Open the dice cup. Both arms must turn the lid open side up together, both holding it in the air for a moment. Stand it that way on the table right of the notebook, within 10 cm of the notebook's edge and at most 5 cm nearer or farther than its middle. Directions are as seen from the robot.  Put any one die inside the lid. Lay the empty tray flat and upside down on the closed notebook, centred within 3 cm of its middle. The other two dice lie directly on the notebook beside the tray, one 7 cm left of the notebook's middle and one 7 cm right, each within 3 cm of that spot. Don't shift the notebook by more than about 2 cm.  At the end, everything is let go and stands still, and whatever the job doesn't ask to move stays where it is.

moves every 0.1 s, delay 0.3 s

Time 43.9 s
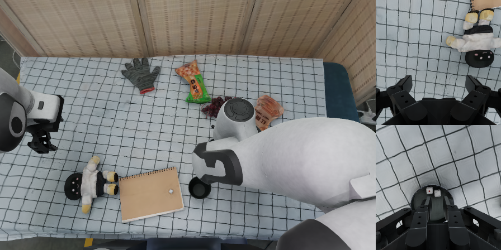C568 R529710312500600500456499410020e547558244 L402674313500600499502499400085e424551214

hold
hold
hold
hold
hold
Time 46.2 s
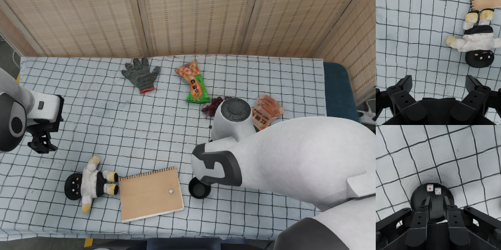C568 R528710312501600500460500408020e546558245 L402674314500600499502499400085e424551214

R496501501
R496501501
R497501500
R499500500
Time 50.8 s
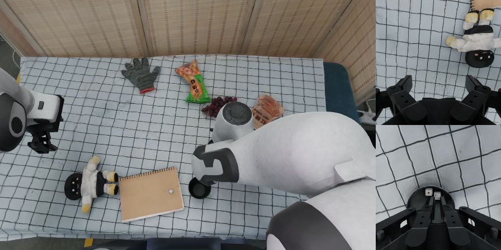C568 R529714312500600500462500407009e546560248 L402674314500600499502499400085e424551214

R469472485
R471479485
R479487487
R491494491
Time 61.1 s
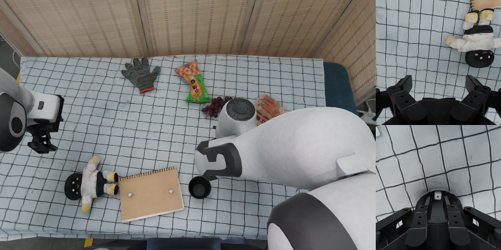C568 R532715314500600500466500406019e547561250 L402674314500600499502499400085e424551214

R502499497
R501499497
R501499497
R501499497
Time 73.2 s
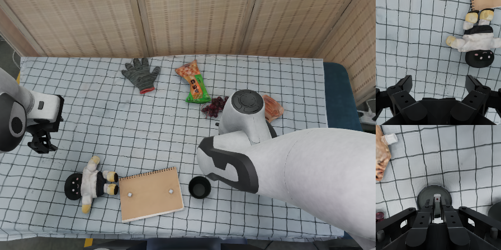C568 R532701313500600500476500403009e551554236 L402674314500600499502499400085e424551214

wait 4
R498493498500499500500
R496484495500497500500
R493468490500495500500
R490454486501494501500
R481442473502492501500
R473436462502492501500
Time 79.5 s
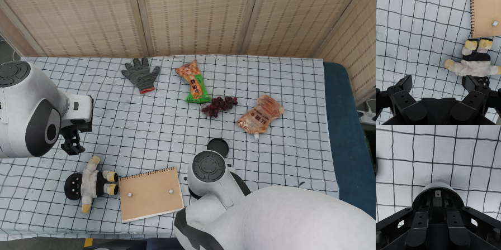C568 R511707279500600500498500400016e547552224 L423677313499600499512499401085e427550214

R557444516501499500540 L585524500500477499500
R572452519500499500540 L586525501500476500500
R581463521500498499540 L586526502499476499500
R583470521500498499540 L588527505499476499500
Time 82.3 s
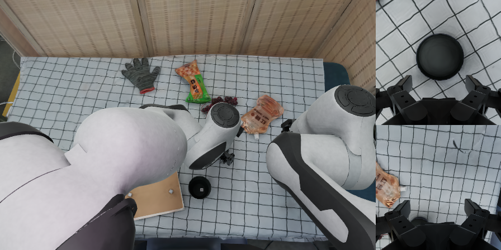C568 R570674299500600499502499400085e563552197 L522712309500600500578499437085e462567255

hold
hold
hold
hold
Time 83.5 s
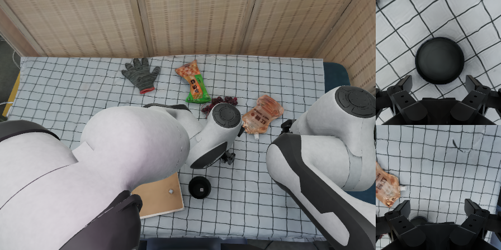C568 R570674298500600500502500400085e563552196 L523714310500600500578500437085e463569256

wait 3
L500504500
L502510501
L504514504
L507518507
L510517510
L513514514
L515511516
L515509516
L511508512
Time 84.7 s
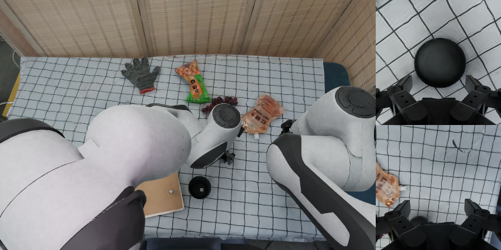C568 R570674298500600500502500400085e563552196 L523716311500600500577500437085e464570258

L508508508
L504508504
L503507503
L502507502
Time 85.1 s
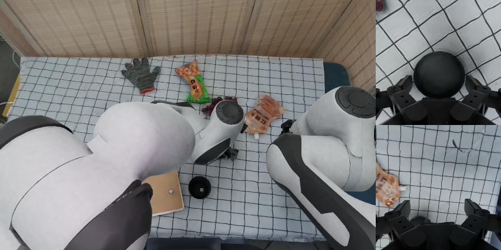C568 R570674298500600500502500400085e563552196 L527717314502600501578499437085e465572259

L502506503
L502506502
L501504501
L500502501
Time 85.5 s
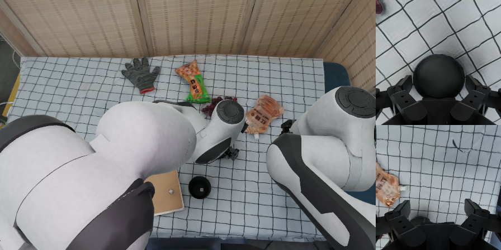C568 R570674298500600500502500400085e563552196 L527717315502600501578499437085e466573260

hold
hold
hold
hold
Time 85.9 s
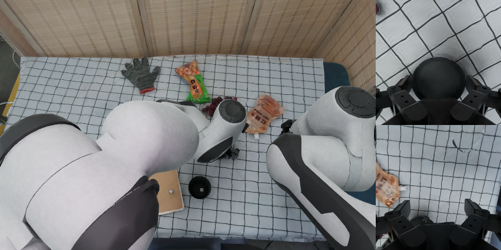C568 R570674298500600500502500400085e563552196 L528719315500600500578500437085e467574261

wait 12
L499499499500500500460
L499499499500500500460
L499499498500500500460
L499500498499500500460
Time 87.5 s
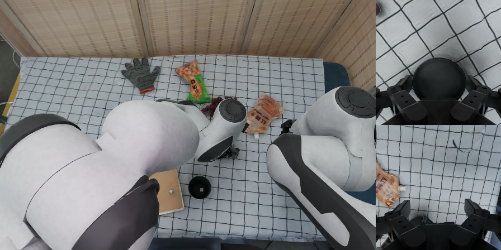C568 R570674298500600500502500400085e563552196 L528719316500600500578500437084e467574261

R491498501498499503500 L499493498500500500460
R482496501496498506500 L499485498500500500460
R466492500491496515500 L498470497499500500490
R451488499486493524500 L497459497497500499490
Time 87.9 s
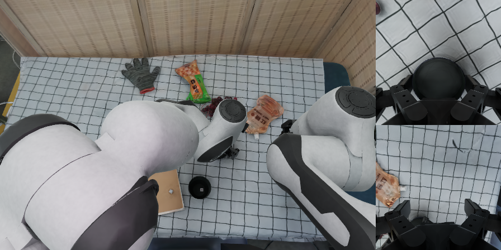C568 R570674298500600500502500400085e563552196 L527718315500600500578500437080e466574260

R445486501485492532500 L492450494492499494490
R445486503486493536500 L487446492488498488490
R448488504490494538500 L481451492487498482490
R450489504493495539500 L477457492488497479490
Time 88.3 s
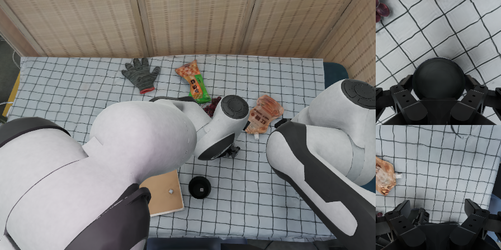C568 R562671297486599494504494400085e565552197 L527711315499600499578500437080e463570257

R452490504499496539500 L477463491491497474490
R452489505503497540500 L480467490494496471490
R452488505509497540500 L482469490498496467490
R452487504513497540500 L482469491501495464490
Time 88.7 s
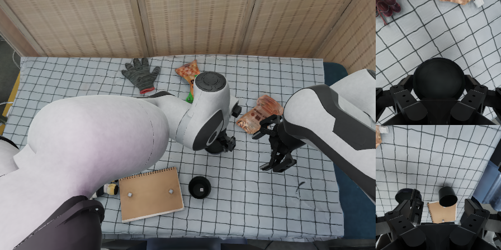C568 R548667298451586485511489401085e568551204 L522697314516598487579479442080e453562252

R452487504519497540500 L482469494505494459490
R451488502524497541500 L481468496508494456490
R448488501529496541500 L480465498512494451490
R447488502534495540500 L478464499515493448490
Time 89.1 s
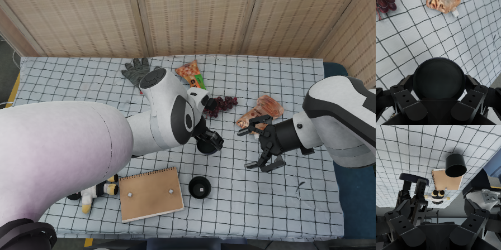C568 R535664299422562491514503401085e569551211 L517688311549586483570450450080e445557245

R443489503537493537500 L474462500517493445490
R441491505538493534500 L471461501519493444490
R446496506528495524500 L472466504517493453490
R452500507519496514500 L476474507515493462490
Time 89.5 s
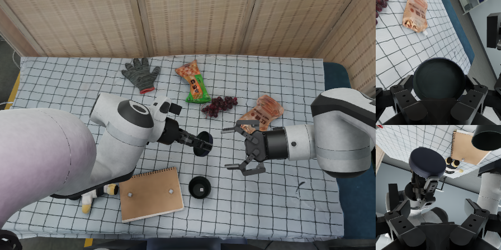C568 R521659298403526500509537407085e566552221 L512678308585552490540424449080e438555241

R461500508511498507500 L486486511511494476490
R467496508507499505500 L495494513507495486490
R478493508504500504500 L500499513505496493490
R486494507503500503500 L502500514504497496490
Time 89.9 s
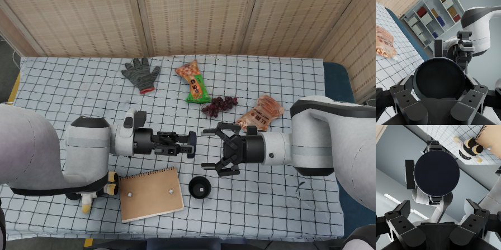C568 R506658297400504499503560420085e558554236 L504667304600509497505420440080e431557247

R491496506503500503500 L501500515504496498490
R492496506503501503500 L501501515504496498490
R492497506503501503500 L500502513503497498490
R492497506502501503500 L500503508
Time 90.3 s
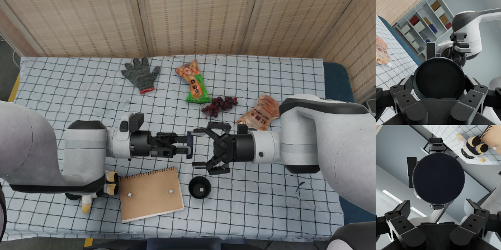C568 R501658298400502498503562422085e556555237 L503666304600502498500421439080e429558250

R493498504 L500503505
R495499502 L500502502
R497500501
hold
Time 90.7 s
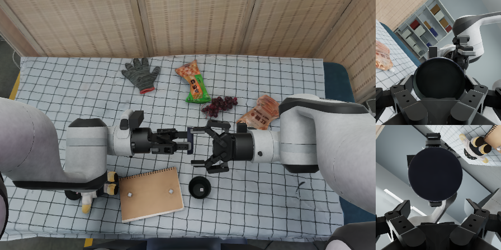C568 R501657299400501499501563423085e556555237 L503666307600500501501423436080e428559252

L499498499
L499498499
L500498499
L500498499
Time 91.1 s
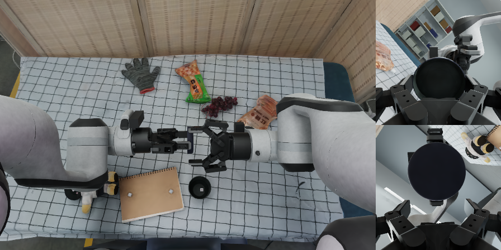C568 R499657299400500499501564423085e555555238 L503667308600500501501423436080e428560253

L500498499
L500498499
L500498499
L500498499
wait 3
L500500498
L500501498
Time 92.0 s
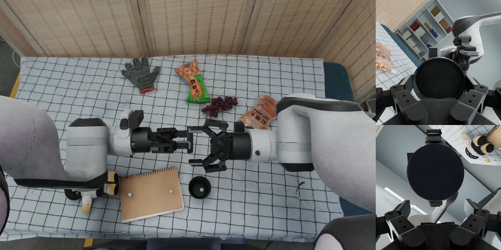C568 R499657299400500499501564423085e554555239 L503666308600500501501424436080e428560253

L500501498
L500501498
hold
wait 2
R501504505
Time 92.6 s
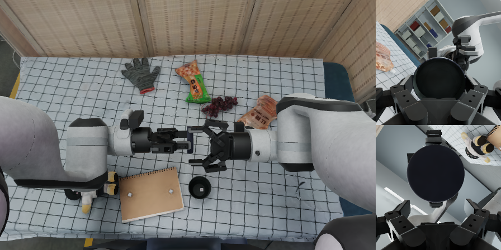C568 R499657299400500499501564423085e554555239 L503666308600500501500424436080e428560253

R501509510
R501515516
R501522520
R501527521
R500529520
R499527517
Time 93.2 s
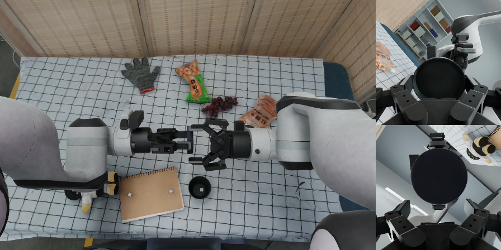C568 R499657301400499500500564423085e553556241 L503666308600500501501423436080e428560253

R500525517
R500518514
R501512510
R501508506
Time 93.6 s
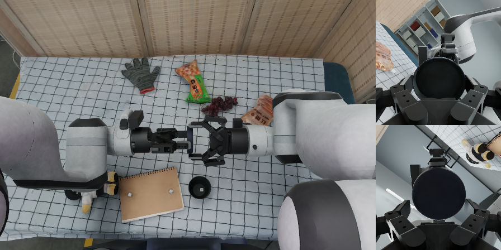C568 R499663305400500499500563422085e549560248 L503666308600500502501423436080e428560253

R501506505
R501505504502500500460
R501505504502500500460
R500504505501499500460
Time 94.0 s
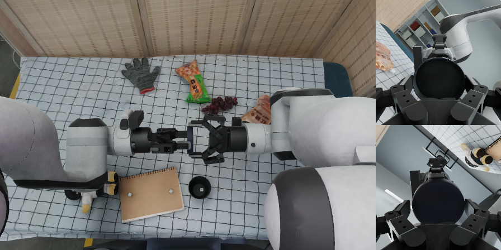C568 R499665307400500499501563422085e547562251 L503666308600500501501423436080e428560253

R500504505501499500460
R500504505501499500460
R500504504501500500460 L501500498
R501503504 L502500498
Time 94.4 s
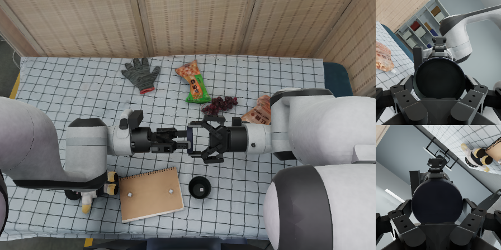C568 R499666307400500499501563423079e547562252 L503666308600500502501423436080e428560253

R501503504 L502499497
R501503504 L502499497
R501503504 L502499497
R501503504 L502499497
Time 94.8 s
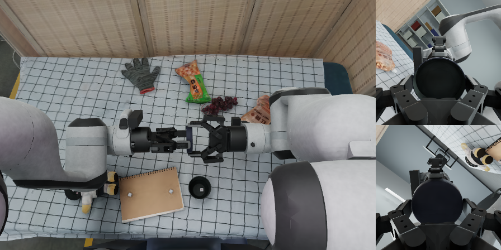C568 R499666308400499498501563423079e547563253 L503666308600500502502423436080e428560253

R501503504 L502499497
R501503504 L502499497
R501503504 L502499497
R501503504 L502501499500501500514
R501503504 L501502501500501500505
R501503504 L501502501500501500505
R501503503 L501502502
R501503502 L491502502
R501503501 L482502501
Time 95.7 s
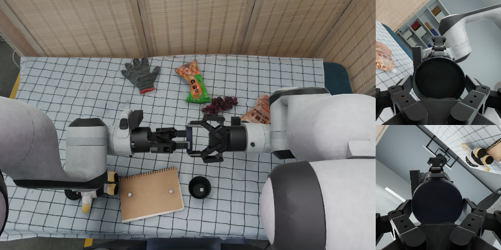C568 R499666308400499498501564423079e547563253 L503666308600500502501423436085e428560253

R501503501 L464502501
R502503502 L448501501
R496508495496501494490 L428499502
R489513487492500490490 L415497503
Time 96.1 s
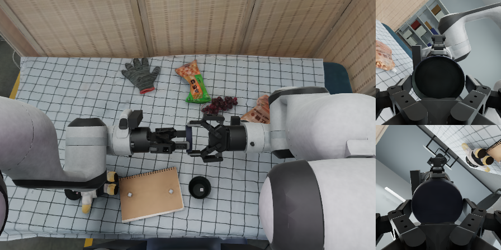C568 R499666308400499498501564423079e547563254 L502667308600501501501423436085e427560252

R477520474483498480490 L409497504
R466522463475496472490 L408496505
R461519455474492466490 L414497505
R461515451474490462490 L420498505
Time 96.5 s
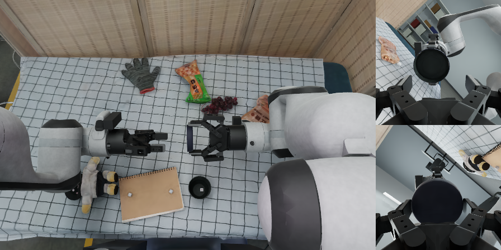C568 R500669309400503499502563423079e546564254 L486667306600501500501423436085e423560252

R467512453480488460490 L434501506
R472513456485487459490 L445503506
R476515459492486459490 L458504506
R478519463498486459490 L466505506
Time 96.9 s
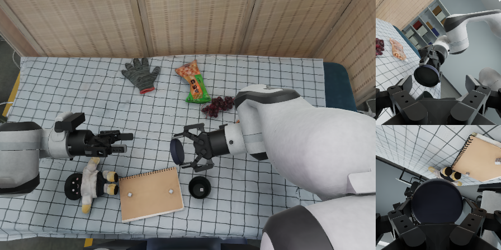C568 R489682301409538487528535410079e544558243 L458665305600502502503423436085e414560249

R478522466505487459490 L476505506
R478524468511487459490 L483505506
R476527468519489459490 L488504505
R477528469523490460490 L490504504
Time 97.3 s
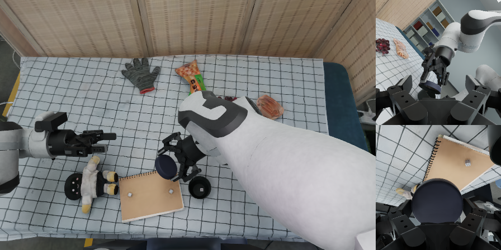C568 R482687292431567471549512414079e543555235 L447665305600502502502423436085e410561250

R483521476519494472490 L491504504
R484528477521497475490 L493503503
R488534482522499477490 L496501501
R492529487519500482490 L499500500
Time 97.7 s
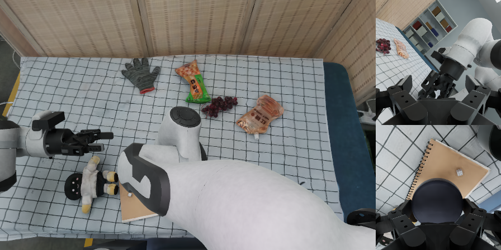C568 R473697282475594478564499423079e536555230 L444666306600501501501423436085e408563252

R492530487512500489490
R495529491507501495490 L502499499
R499524499504501498490 L502499499
R500521502504501499490 L502499499
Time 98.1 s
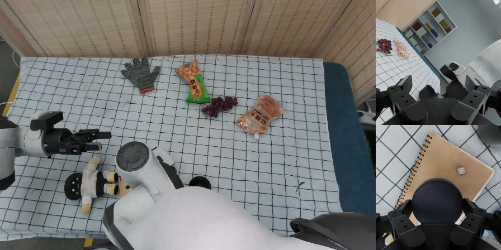C568 R468705277497600495566498425079e527558228 L443666307600500501501423436085e407564253

R498515501 L502499499
R496511499 L502499499
R497506497 L502499499
R498501496 L502499499
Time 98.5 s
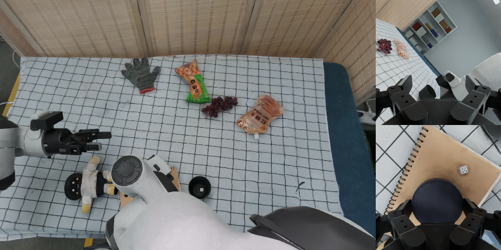C568 R468713276501600498566498425079e520561229 L443666307600500501501423436085e407564253

R498499497 L502499499
R498498497 L502499499
R498498497 L502499499
R498498497
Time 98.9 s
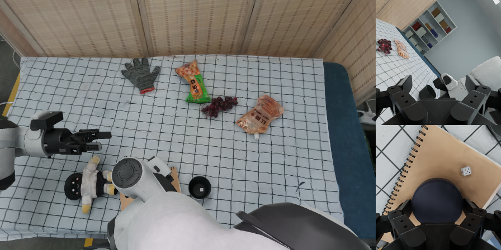C568 R468716276502600499566498425079e518563230 L443666307600500501501423436085e407564253

R498498497
R499499496
R501499496
R502499497
R502499498
R502498498
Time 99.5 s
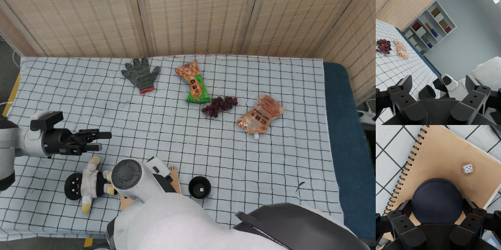C568 R467716276501600500566500424079e518563230 L443666306600500501501423436085e407564253

R501498499
R501498499
R501498499
R501498499
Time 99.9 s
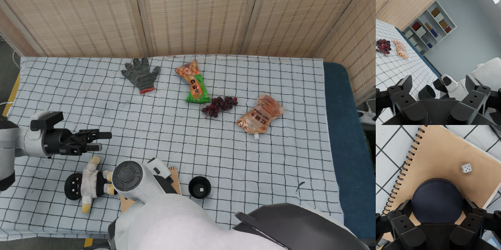C568 R468716276500600500565500424079e518563230 L443666306600500501501423436085e407564252

R501498499
R501498499 L499501501
R500498500 L499501501
R499498500
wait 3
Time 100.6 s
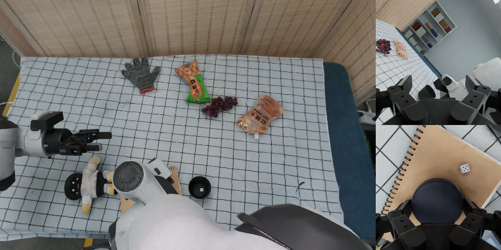C568 R468716275500600500565500424079e518563230 L443666306600500501501423436085e407564252

R500500500499500500514
R500500500499500500506
R500500500499500500506
hold
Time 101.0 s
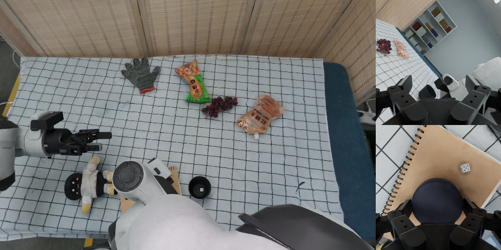C568 R468715275500600500565500424079e519562230 L443666306600500501501423436085e407564252

R501494499
R503488498
R503477498
R504468498
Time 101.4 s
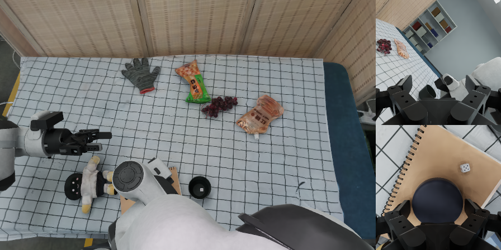C568 R468715275500600500565500424085e519562230 L443666306600500501501423436085e407564252

R504455501
R504445502
R504444502
R504447502
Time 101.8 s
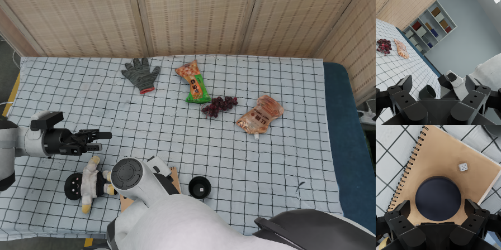C568 R467711275499600500565500424085e522560229 L443666306600500501501423436085e407564252

R505457502
R505467502
R504481502
R502491503
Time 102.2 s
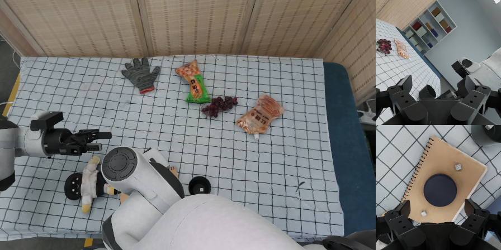C568 R467694277499600499565500424085e535554224 L443666306600500501501423436085e407564252

R502498504
R503501504
R503501504
R502501504
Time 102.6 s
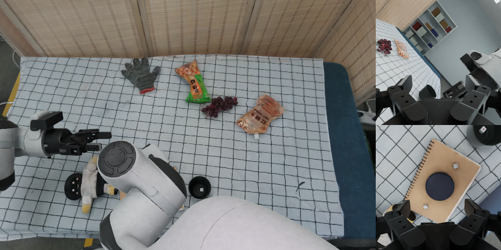C568 R467688277498600499565501424085e542552222 L443666307600501501501423436085e407564252

R502501504
R502501504
R501500504
R500500503
R499500503
R498501502
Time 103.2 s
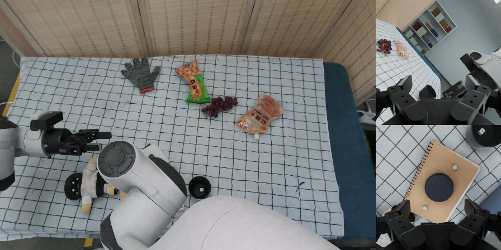C568 R468688277499600499565500424085e542552222 L443666307600501501501423436085e407564252

R498501501
R498502500
R499502500
hold
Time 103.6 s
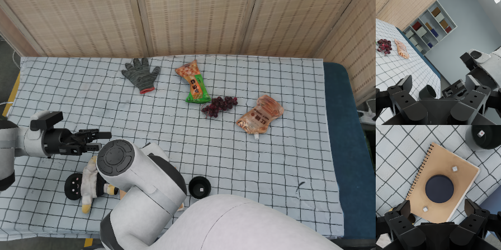C568 R468687278500600500565500424085e542552222 L443666307600501501501423436085e407564252

hold
hold
hold
hold
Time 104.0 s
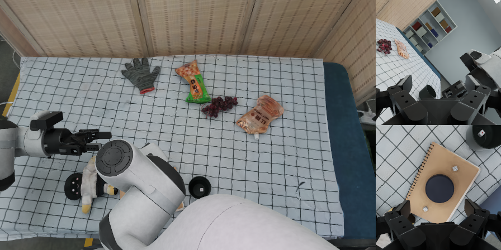C568 R468688278500600499565500424085e541553223 L443666307600501501501423436085e407564252

hold
hold
hold
hold
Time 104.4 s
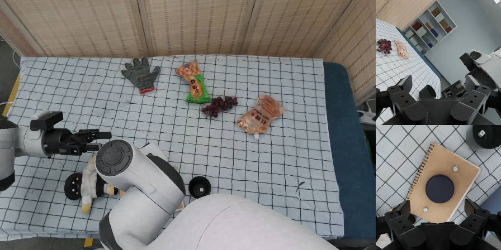C568 R468688278500600500565499424085e541553223 L443666307600501501501423436085e407564252

hold
hold
hold
hold
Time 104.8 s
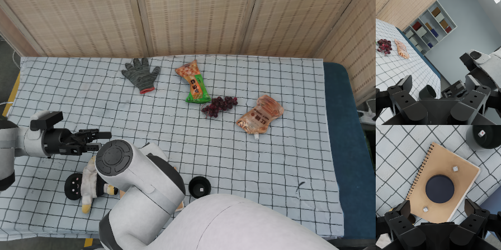C568 R468688278500600500565499424085e541553223 L443666307600501501501423436085e407564252

hold
hold
hold
hold
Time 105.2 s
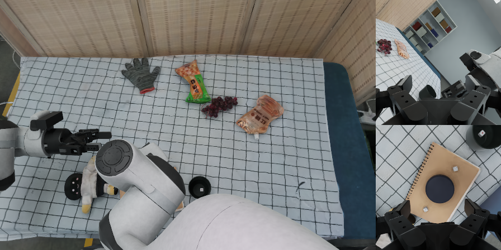C568 R468688278500600500565499424085e541553223 L443666307600501501501423436085e407564252

done
